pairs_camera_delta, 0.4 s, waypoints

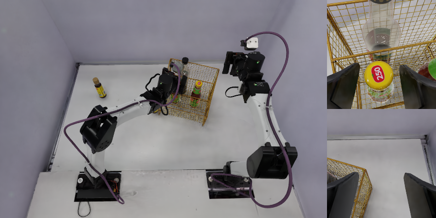R 317 -204 848, 2 -68 73, 100 1 -2, 68. L 71 -146 951, 46 -62 63, 88 41 -23, 59. Camera 950, 0 -51 -86

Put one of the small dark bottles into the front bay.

R: position x=+0 y=+0 z=+0 | L: position x=-35 y=+22 z=-47 rotation rx=-1.8 ry=+4.6 rz=+9.9 grip=+10
